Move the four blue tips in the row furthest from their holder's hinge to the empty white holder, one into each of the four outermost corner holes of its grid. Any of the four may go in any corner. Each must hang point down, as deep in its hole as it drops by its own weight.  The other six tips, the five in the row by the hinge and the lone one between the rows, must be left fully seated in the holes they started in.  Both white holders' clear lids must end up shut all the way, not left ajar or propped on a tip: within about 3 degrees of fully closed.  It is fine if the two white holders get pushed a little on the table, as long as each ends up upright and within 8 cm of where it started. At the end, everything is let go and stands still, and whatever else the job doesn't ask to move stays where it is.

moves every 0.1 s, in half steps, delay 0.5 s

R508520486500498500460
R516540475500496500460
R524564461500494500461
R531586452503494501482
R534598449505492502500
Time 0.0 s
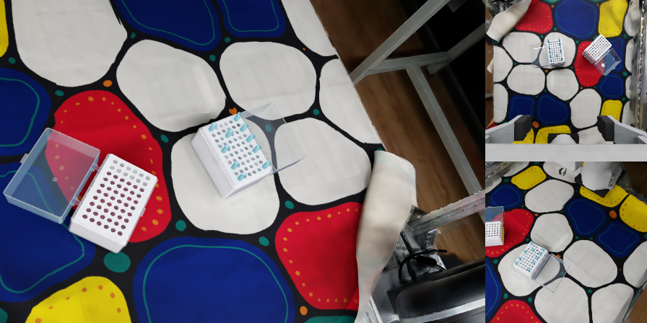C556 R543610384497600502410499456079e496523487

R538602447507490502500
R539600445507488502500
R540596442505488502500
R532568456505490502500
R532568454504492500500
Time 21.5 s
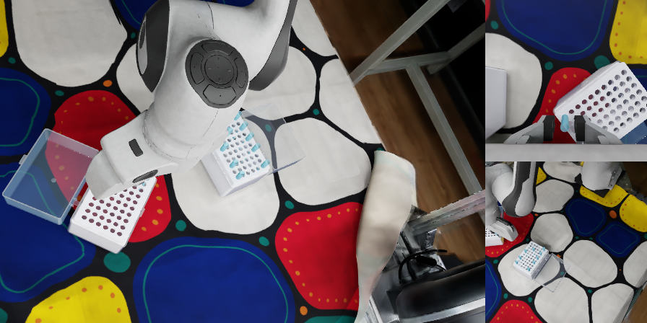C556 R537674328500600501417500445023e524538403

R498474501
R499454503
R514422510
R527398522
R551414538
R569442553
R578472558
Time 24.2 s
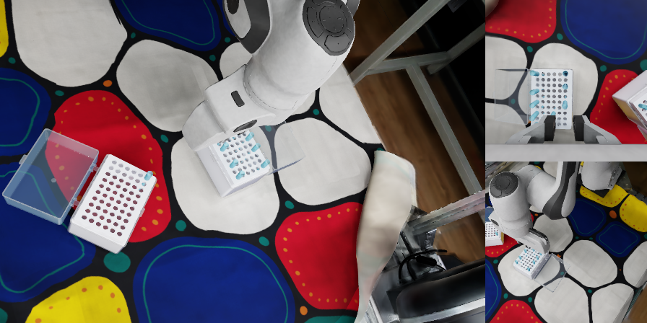C556 R566664347501600502416502446021e530529417

R507518491
R505514492
R503508492
R503502490
R500498494
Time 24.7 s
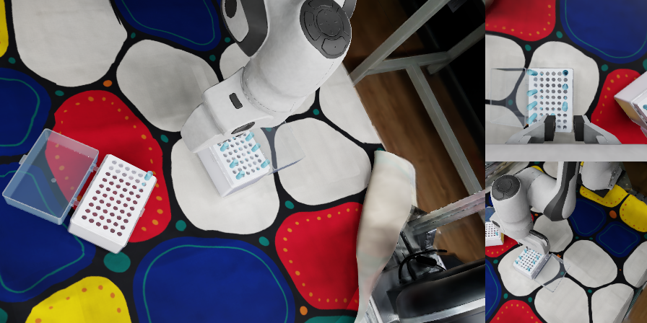C556 R566666347500600502416501446021e531530416

R499496496
R497496499
R496498501
R496498501
R497498503
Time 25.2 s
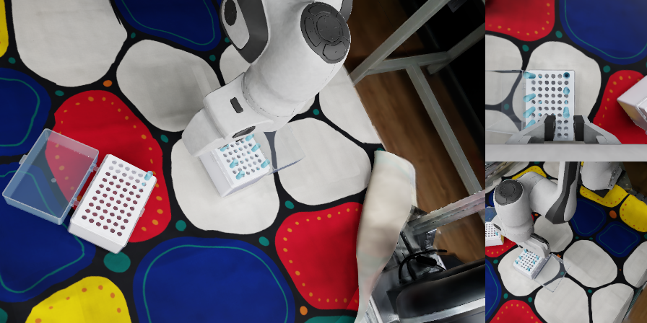C556 R567668346500600500416500446021e532532414

hold
hold
R499498503
hold
hold
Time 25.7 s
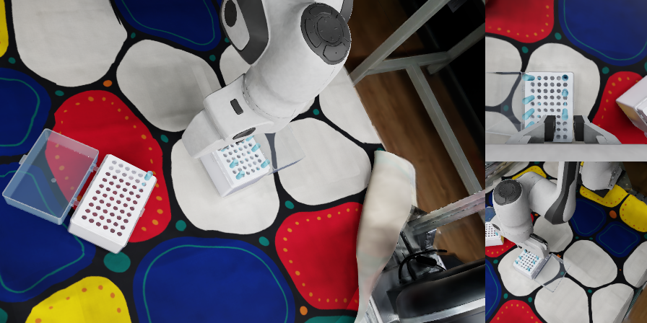C556 R567668345500600500415500447021e532532414

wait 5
R501506502
R501514502
R500518500
R500524500
R500530500
R500532500
R501530497
R502526495
R503524492
R505520492
R505518492
R505516492
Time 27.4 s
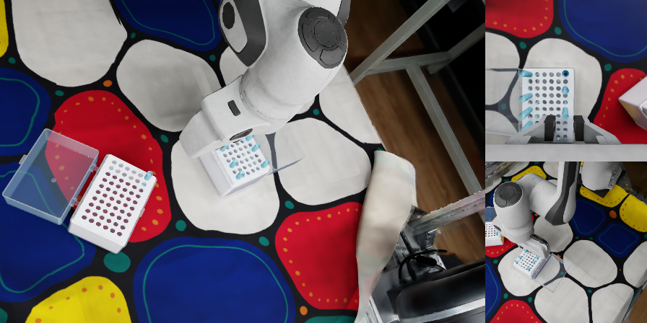C556 R567670346499600501416500447021e533533413

R505514490
R505514490
R505514490
R503512492
R504510494
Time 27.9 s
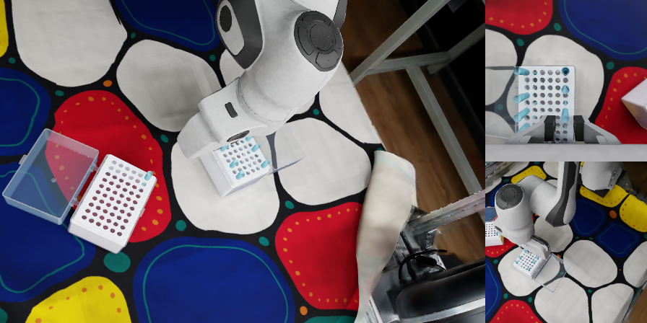C556 R566672347499600502416500447021e533534412

R502506495
R503500497
hold
hold
hold
R499498503
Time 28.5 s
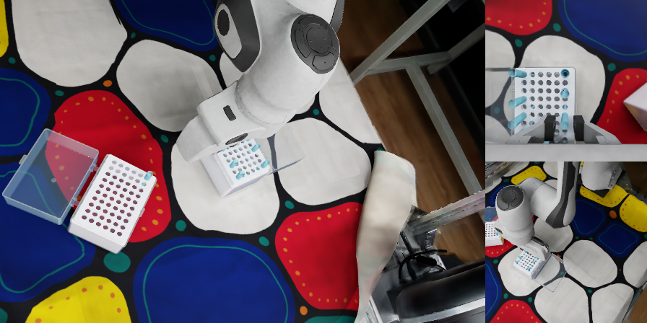C556 R567674346499600500416500446021e534535411

R499498503
R499498503
R499498503
R499498503
R499498503
R499498503
R499498503
R499498503
R499498503
R499498503
R499498503
R499498503500500500495
R499498503500500500495
R499498503500500500492
R499498503500500500495
R499498503500500500495
R499498503500500500495
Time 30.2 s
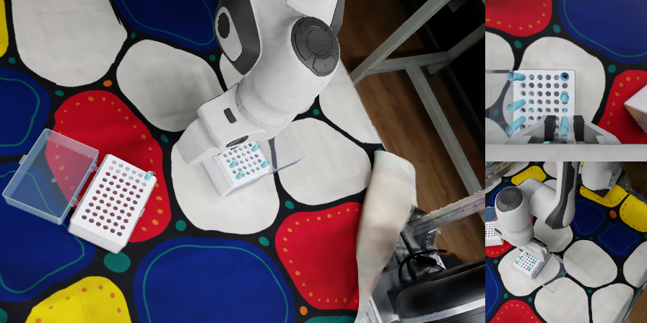C556 R567674345500600500416500446020e534535410

R499498503500500500495
R499498503500500500495
R499498503500500500506
R499498503
hold
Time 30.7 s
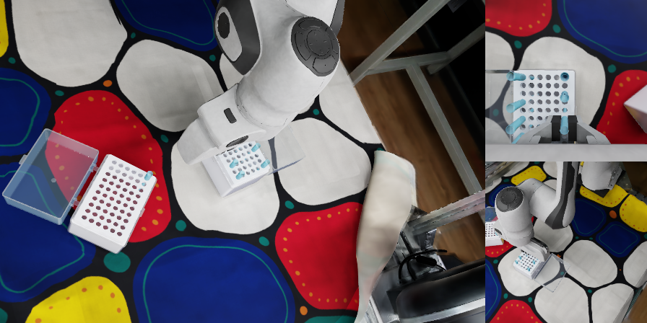C556 R567674345500600500416500446008e534535410

hold
R499478503503500501500
R498460505
R498422505
R497392503
R497374503
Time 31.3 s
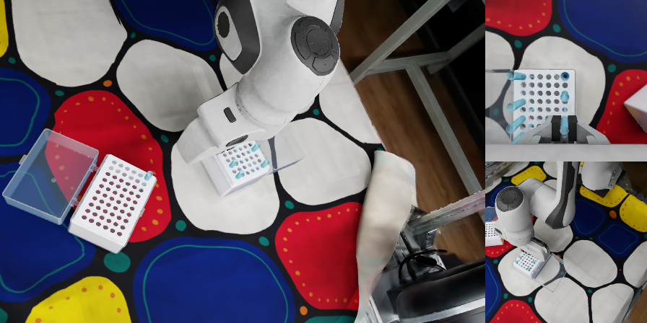C556 R567674345500600500416500446008e534535411

R497370503
R497394503
R497422503
R477458496
R456484487
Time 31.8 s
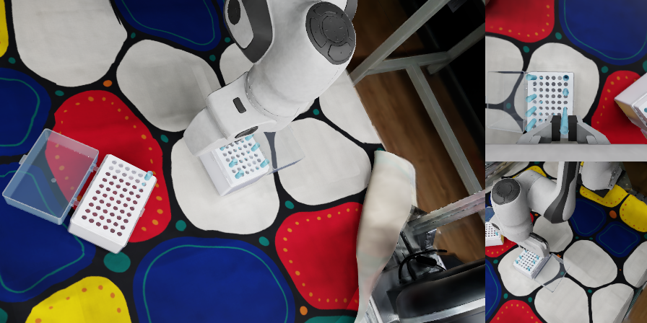C556 R567664345499600502416500447008e531530416

R431500475
R410506466498500501500
R412506465
R412508465
R414510466
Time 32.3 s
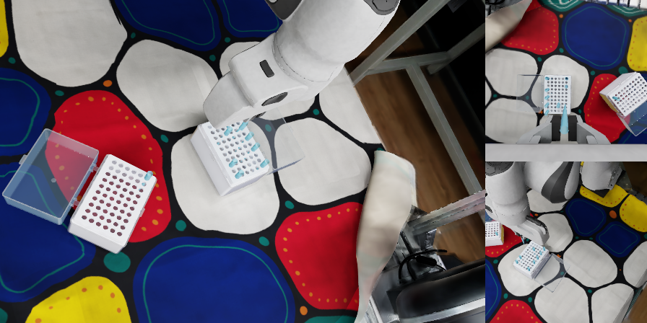C556 R567645346500600501415500447008e524523428

R421512466
R418514465
R416518464
R420520464
R429534465
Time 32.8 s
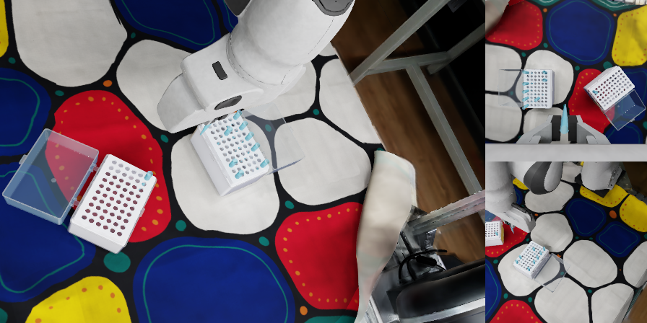C556 R551646341499600502415500447008e521522427

R442546466
R454554468
R464554469
R474548471
R483544472
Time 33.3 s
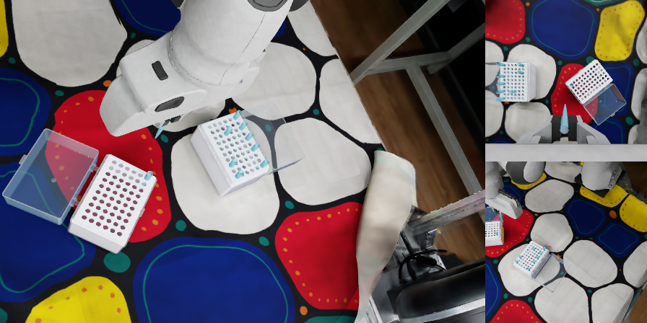C556 R535647337499600501416499446008e518523426

R490540474
R494538472
R496538474
R496538474
R496538472
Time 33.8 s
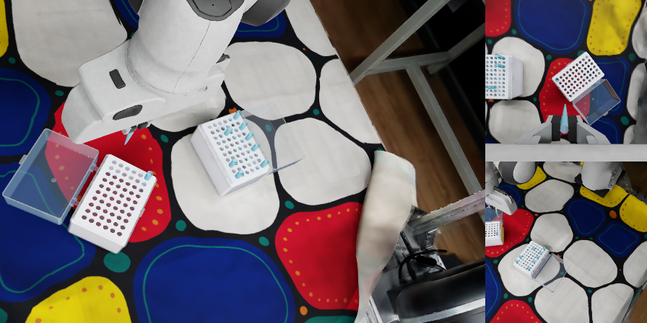C556 R526652335499600501416500446008e517524422

R496536472
R496530472
R498524473
R498520473
R500518472
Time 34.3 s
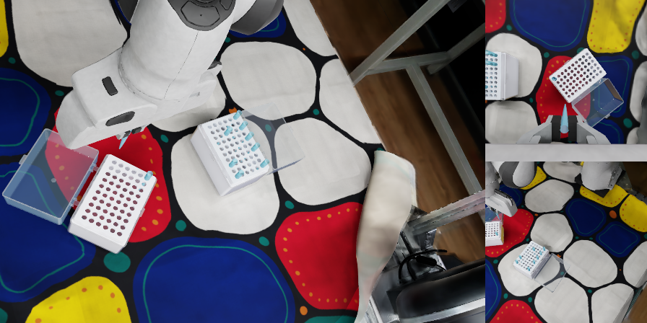C556 R526656335499600501416500446008e517526419

R499516475
R499514481
R500510489
R500504496
hold
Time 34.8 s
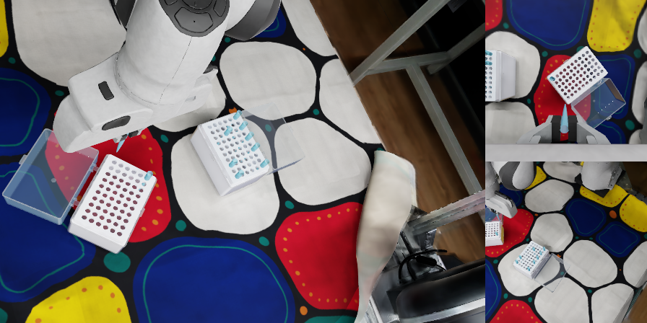C556 R525658334499600501416500446008e518527417

R501494504
R500492504
R500492504
R500492504
R500492504
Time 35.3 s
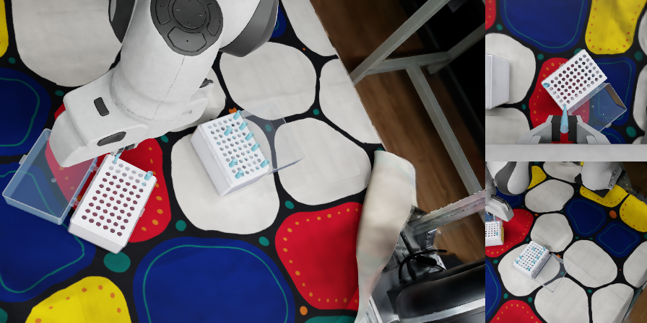C556 R525661331499600500415500447008e518529414

R500492504
R500492504
R500494506
R500496506
R499498509
R499500509
R499502509
R500502506
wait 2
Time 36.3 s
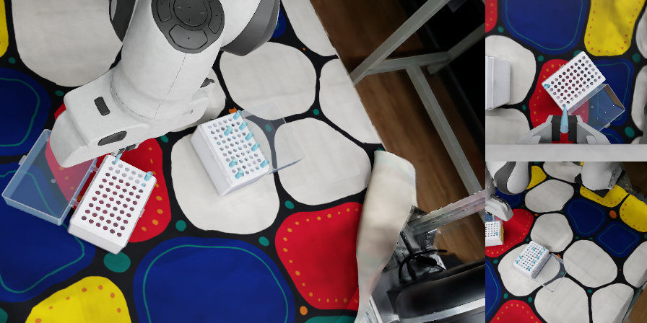C556 R525660330500600499415499447008e518529414

hold
hold
R500500496
R502500493
R502502493
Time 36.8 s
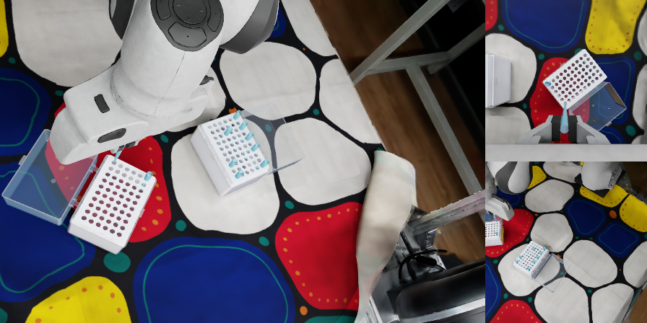C556 R525660332500600500415500447008e518529414

R502504493
R502506493
R502510493
R502512493
R502516493
R502518493
R502522493
R502526493
R501530491
R501536491
R500540489
R502538489
R502540489
R502540489
R502536489
R502538489
R502538489
R502536489
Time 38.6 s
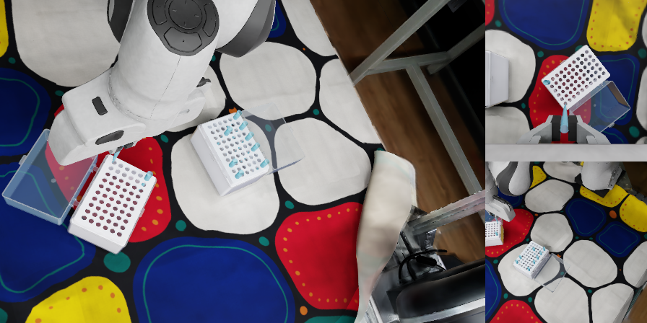C556 R525663332500600501415500447008e519529413

R502538489
R502538489
R502538489
R502538489
R502540489
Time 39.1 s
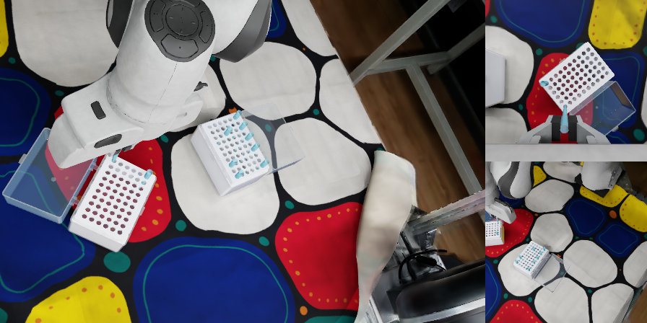C556 R525666333499600501415500447008e519531411

R502538489
R502532489
R501528487
R501524487
R503522486
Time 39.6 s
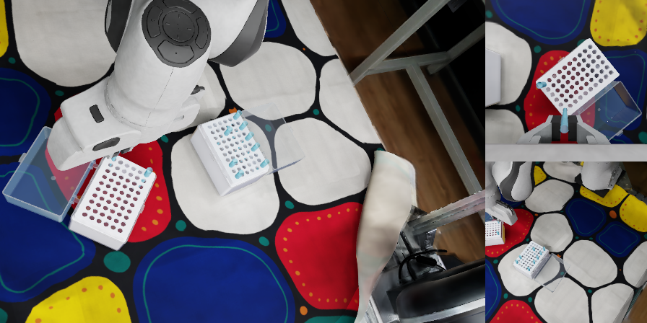C556 R525669333499600501415500447008e519532409

R503520486
R501520487
R501514487
R502508489
R501502491
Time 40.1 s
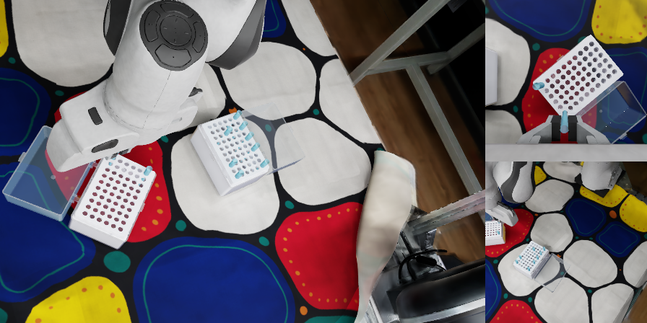C556 R525671333499600501415500447008e520533408

R502498495
R502496499
hold
R499498503
R499498503
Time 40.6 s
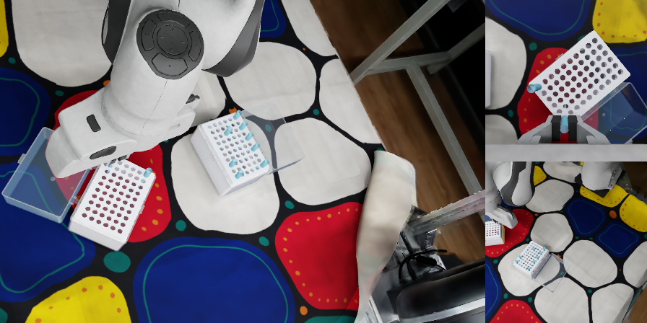C556 R525674332500600500415500447008e520535406

R499498503
R499498503
R499498503
R499498503
R499498503
R499498503
R499498503
R499498503
R500498504
R500498504
R500498504
R500498504500500500515
R500498504500500500515
R500498504500500500511
R500498504
R499498503
R501496502
hold
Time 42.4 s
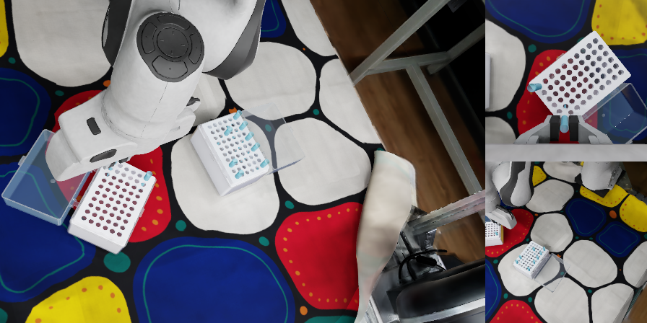C556 R525673331500600500415500447017e520535405

hold
R501474502
R501450502
R519418506
R538394509
R563412514
R582442520
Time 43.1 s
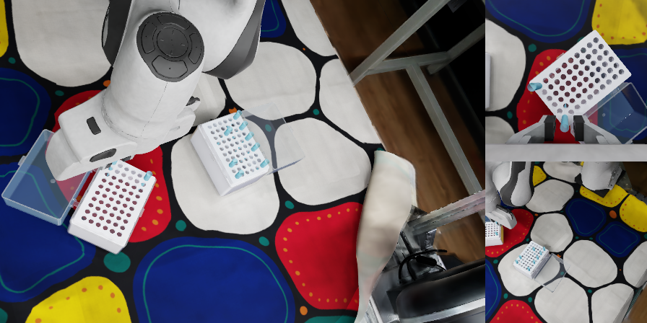C556 R525673331500600500415500447021e520535406

R588474522500504504500
R590498522500504506500
R590506517500504506500
R586506512500502506500
R587506510500502506500
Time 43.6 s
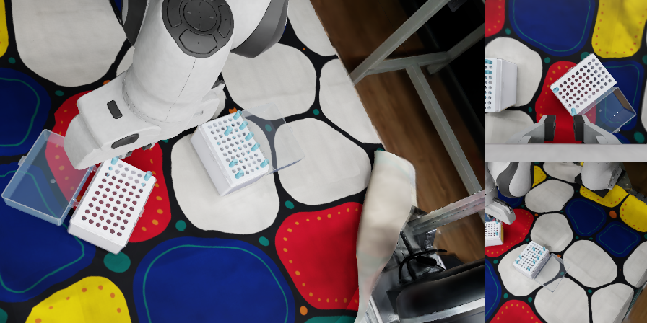C556 R531660332502600500416502446021e519529414

R590506506500502506500
R591504502498504507500
R588516496498504507500
R578528492498504507500
R566538488498504507500
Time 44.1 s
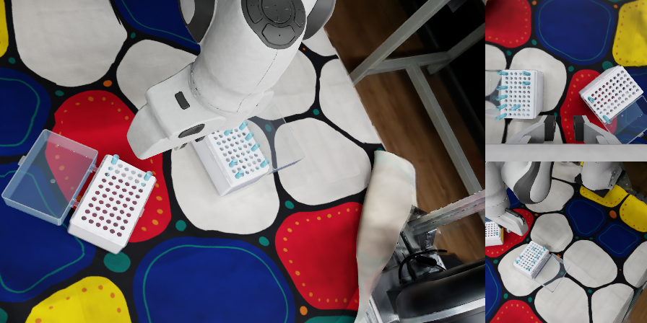C556 R549657337502600501416502446021e524527419

R554544484498502507500
R540542481498502507500
R528542477498502505500
R520542475498504505500
R516542475495504504500
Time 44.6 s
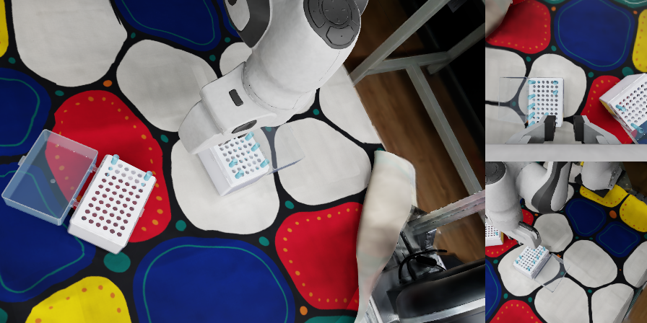C556 R564656341502600501415502447021e528527420

R516542475495504504500
R517540477495502504500
R517540477495502504500
R517540478495502504500
R517534477495502504500
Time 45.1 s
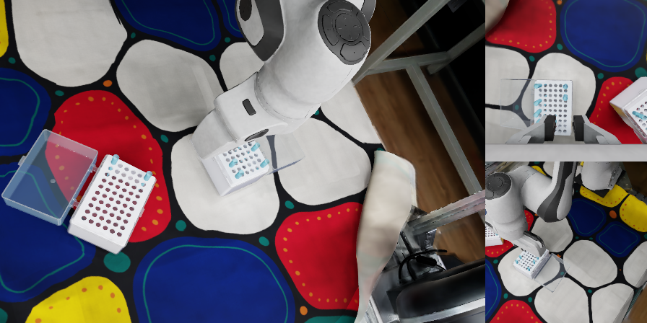C556 R569661342501600502415502447021e531530417

R515528477495502504500
R515522477495502504500
R515520477495502504500
R516520479495502504500
R514520480495502504500
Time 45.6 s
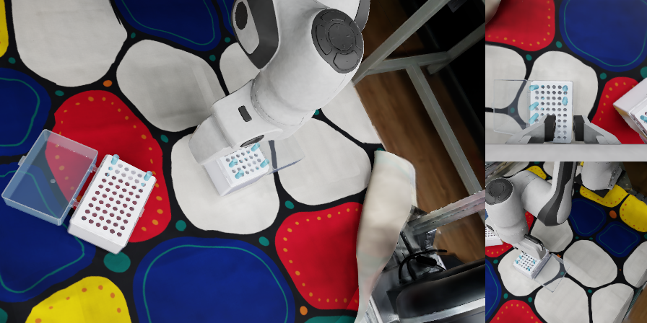C556 R569664342501600502415502447021e533532415

R513520482
R510516486
R503508492
R500502496
R497494499
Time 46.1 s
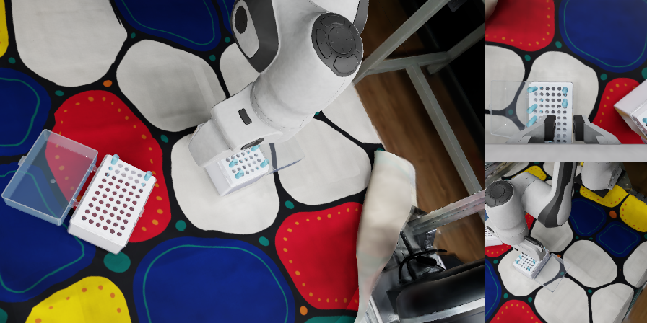C556 R570665341500600502415501447021e533533414

R496492501
R494492502
R495494504
R495494504
R495494504
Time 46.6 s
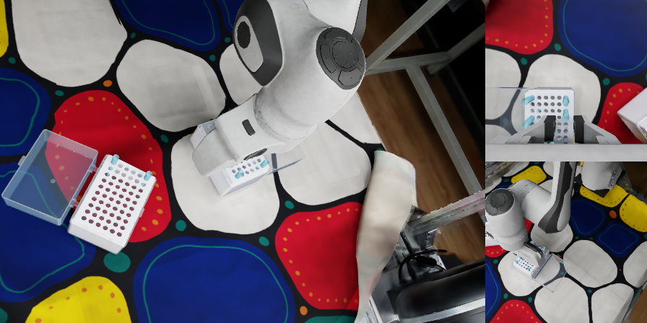C556 R572669339499600500415500447021e535535411

R497494503
R498494505
R498494505
R498494505
R498496507
R497498508
R497500508
R498500505
hold
